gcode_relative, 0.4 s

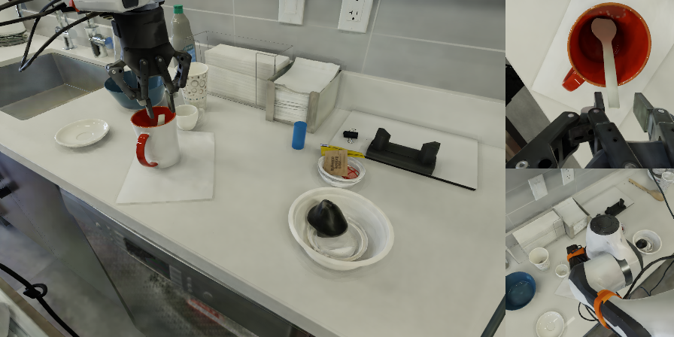R 408 -26 147, 1 1 -100, 89 -46 0, 36. Camera 84 -421 396, 66 41 -63, 52 -85 0

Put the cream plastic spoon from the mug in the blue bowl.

G91 G1 X0.1 Y-0.1 Z-8.1 A0.0 B0.0 C0.0 S36.1
